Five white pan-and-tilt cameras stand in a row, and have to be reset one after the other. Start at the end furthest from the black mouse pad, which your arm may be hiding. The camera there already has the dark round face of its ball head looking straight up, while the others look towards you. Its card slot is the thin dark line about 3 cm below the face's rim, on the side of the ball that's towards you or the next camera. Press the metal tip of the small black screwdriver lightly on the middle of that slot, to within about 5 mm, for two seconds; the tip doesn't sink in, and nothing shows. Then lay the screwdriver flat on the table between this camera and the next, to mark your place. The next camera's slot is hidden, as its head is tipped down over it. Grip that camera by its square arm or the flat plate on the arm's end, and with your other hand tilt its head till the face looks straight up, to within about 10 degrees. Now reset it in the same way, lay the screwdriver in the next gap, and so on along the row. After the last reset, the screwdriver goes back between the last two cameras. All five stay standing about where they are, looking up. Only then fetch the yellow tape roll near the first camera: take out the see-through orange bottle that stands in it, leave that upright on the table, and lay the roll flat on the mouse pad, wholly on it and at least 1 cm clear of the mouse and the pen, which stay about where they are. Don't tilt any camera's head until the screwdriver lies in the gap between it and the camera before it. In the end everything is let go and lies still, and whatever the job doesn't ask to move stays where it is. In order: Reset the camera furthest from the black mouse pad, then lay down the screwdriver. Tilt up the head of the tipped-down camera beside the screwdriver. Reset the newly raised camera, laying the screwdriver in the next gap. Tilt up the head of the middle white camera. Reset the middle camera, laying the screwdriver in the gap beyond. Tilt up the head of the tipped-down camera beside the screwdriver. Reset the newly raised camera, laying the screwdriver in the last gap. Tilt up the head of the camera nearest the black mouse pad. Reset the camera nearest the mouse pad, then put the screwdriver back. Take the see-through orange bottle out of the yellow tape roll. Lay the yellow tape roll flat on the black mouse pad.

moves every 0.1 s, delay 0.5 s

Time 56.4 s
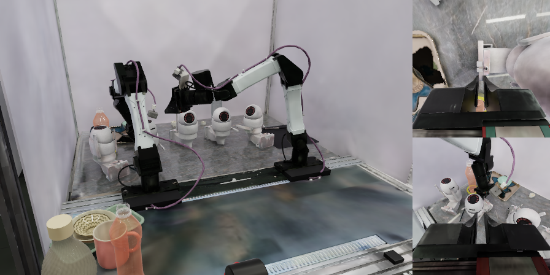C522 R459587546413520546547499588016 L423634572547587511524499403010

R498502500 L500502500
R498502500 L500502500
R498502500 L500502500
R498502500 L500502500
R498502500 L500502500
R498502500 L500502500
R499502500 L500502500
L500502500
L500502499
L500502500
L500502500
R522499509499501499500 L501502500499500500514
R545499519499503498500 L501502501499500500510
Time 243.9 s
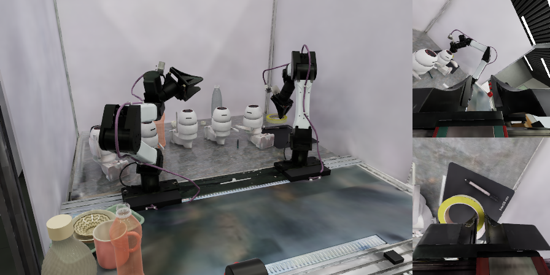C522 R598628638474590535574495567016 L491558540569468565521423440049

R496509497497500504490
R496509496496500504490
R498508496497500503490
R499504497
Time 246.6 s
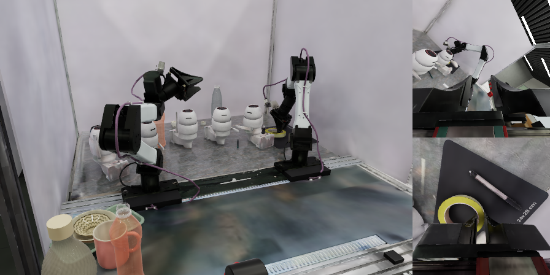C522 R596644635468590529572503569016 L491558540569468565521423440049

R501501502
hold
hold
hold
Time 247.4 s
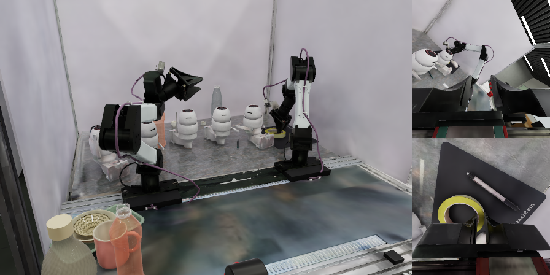C522 R597645637468590531572502569016 L491558540569468565521423440049

hold
hold
hold
hold
R500493499
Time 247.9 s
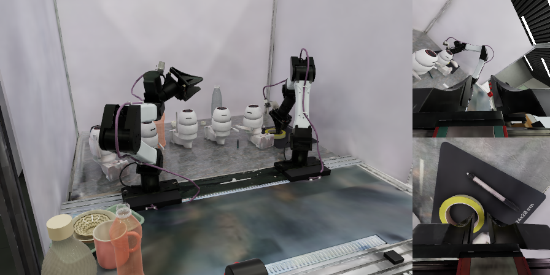C522 R597645637469590531572502569033 L491558540569468565521423440049

R500487500
R500480500
R500473502
R501452498501502501500
R502432495502505502500
R506417486505510503506
R510410478507514504506
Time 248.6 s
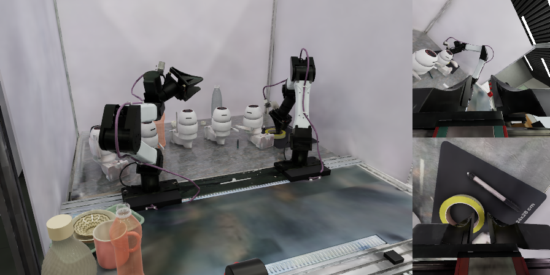C522 R597645636468590530572503569033 L491558540569468565521423440049

R514417475508515504509
R514428477508514504505
R507454485505509504500
R501473493503505504500
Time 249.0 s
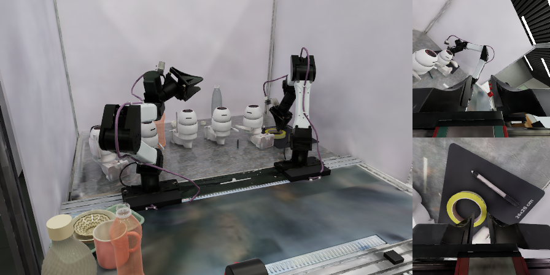C522 R597634634468590529574504568035 L491558540569468565521423440049

R498483498502502503500
R497486501503501503500
R498486502503501503500
R498485503504501502500
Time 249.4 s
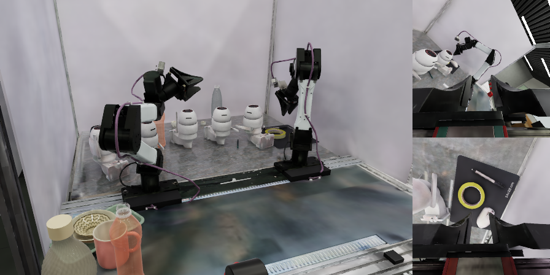C522 R602614628472588540582500557043 L491558540569468565521423440049

R499486503504501502500
R499488503504501501500
R500490502503501501500
R500494501
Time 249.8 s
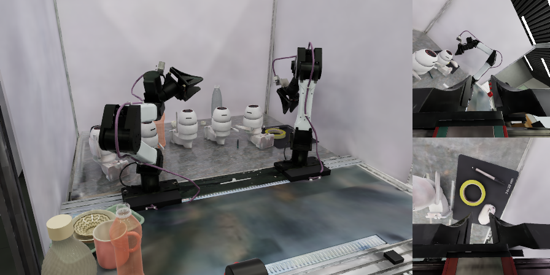C522 R602613626471588539583502556043 L491558540569468565521423440049

R500498501
hold
R500502500
R500502500
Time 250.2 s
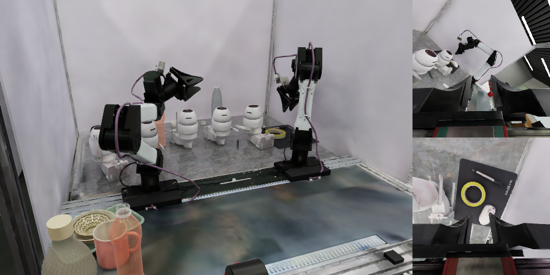C522 R601610627470586541583502555043 L491558540569468565521423440049

R500502500
R500502500
R500502500
R500502500
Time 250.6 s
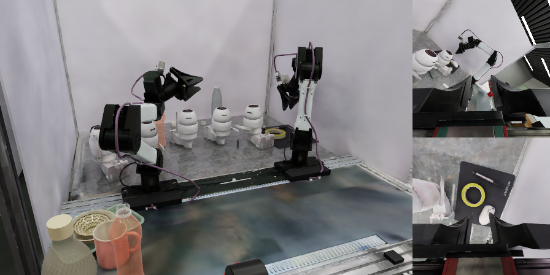C522 R601609627470586542583502555043 L491558540569468565521423440049

R500502500
R500502500
hold
hold
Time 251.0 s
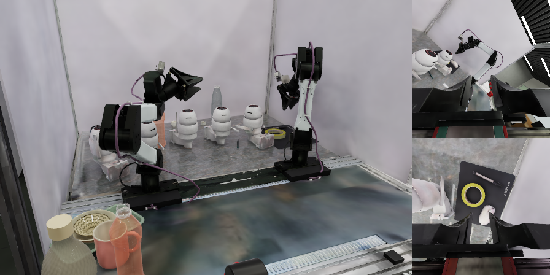C522 R601609627470586542583502555043 L491558540569468565521423440049

R500502500
hold
hold
hold
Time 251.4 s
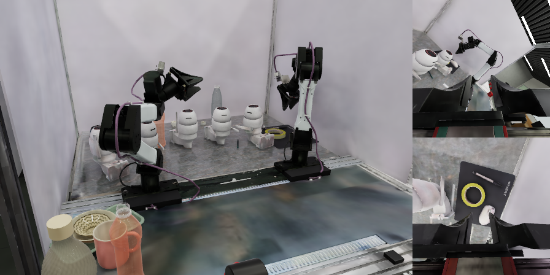C522 R601609627470586542583502555043 L491558540569468565521423440049

hold
hold
hold
